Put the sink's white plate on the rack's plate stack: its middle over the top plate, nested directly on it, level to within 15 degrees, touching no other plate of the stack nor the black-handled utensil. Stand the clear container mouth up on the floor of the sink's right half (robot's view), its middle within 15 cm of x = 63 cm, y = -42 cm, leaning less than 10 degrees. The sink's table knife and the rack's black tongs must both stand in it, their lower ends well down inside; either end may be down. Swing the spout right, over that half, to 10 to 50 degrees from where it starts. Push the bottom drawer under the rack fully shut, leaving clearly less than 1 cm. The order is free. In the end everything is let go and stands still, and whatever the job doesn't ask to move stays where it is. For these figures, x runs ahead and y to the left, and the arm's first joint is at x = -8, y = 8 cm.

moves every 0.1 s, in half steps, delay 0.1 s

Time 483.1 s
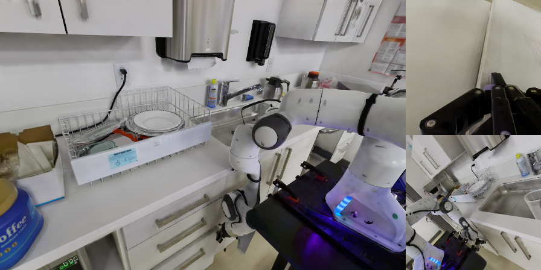C530 R542743412473588539443518420000e570575399

R476496530507510512500
R476498530507510512500
R480498526507508510500e520508529
R484498521507506508500e520508527
R485498517506504506500
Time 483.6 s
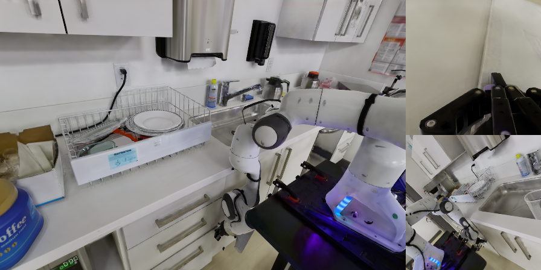C530 R540743414472587541440517422000e570575400

R487498515506502506500
R489498515506502504500
R489498515506500504500
R491498513
R493498511
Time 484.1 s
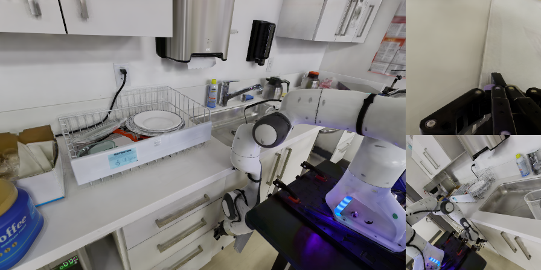C530 R539743415470586542438517423000e572576402

R494498506
R496498504
hold
hold
hold
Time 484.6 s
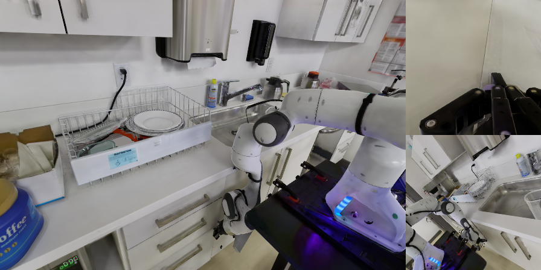C530 R538743416470585543439517423000e573576403

R498500470500494494540
R498502440497486490540
R499502428497486488540
R501504410495486486540
R505504401493486484532
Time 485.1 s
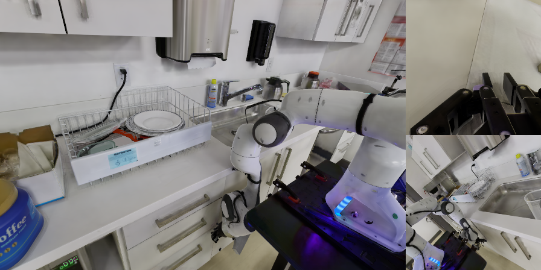C530 R535743410469586541445519419031e571576401

R509504401493488484522
R518504422493492486513e472492452
R515502437491496491500e475492456
R512502449491500493500
R507500455492502495500
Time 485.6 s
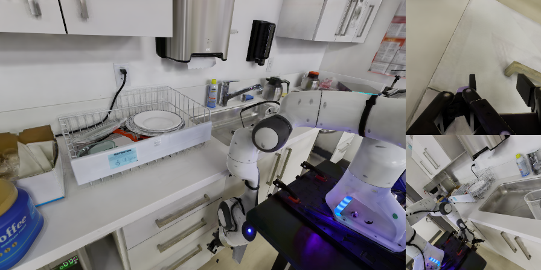C530 R532743399469586539451521415054e568576395

R505498462492504497500
R505498462492504497500
R505498462490504497500
R507498461490506499500
R507498461490506499500
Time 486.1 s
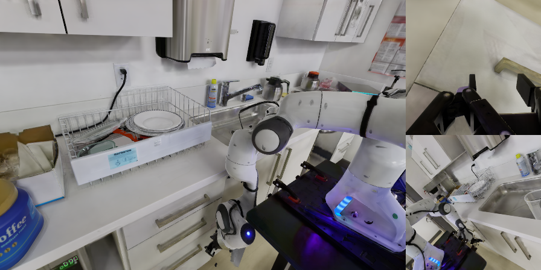C530 R529743397468586539452520415054e567576392

R507498461492506499500e486492473
R509500465492504497500e486492473
R514500469492504497500
R518500475492504497500
R522502478492506495500
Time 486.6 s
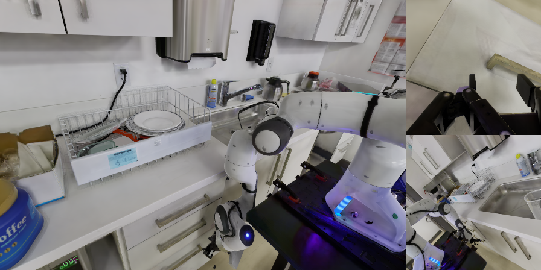C530 R526742394466586539451519415054e566576391

R525502482494506494500
R525502482494504494500
R521500482494504496500
R513498485496502496500
R509496491
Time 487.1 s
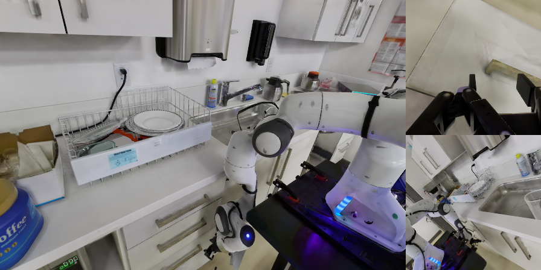C530 R528743393468587537450518415054e566576389

R506494498
R504494502
R504496502
R504498502
hold
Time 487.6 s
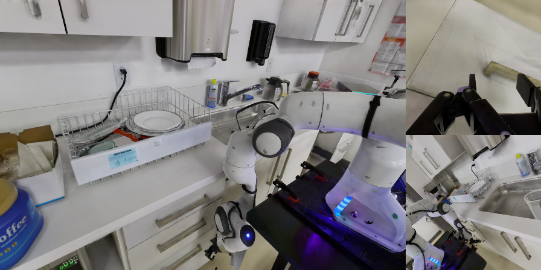C530 R529742392469588537450518415054e565575389

hold
hold
hold
hold
hold
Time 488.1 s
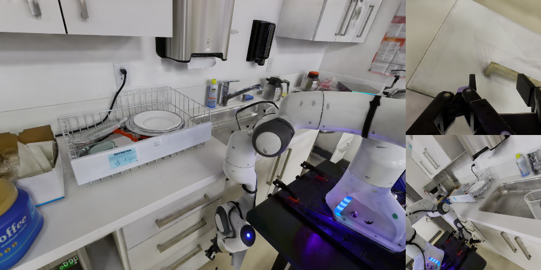C530 R530742392469588537450518415054e565575389

hold
hold
hold
hold
hold
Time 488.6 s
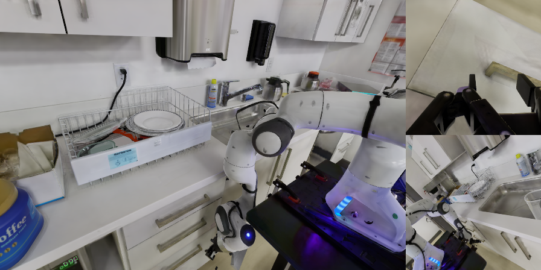C530 R530742392469588537450518416054e565575389

hold
hold
hold
hold
hold
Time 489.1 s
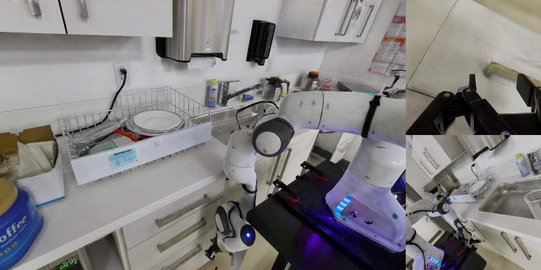C530 R530742392469588537450518415054e565575389

done
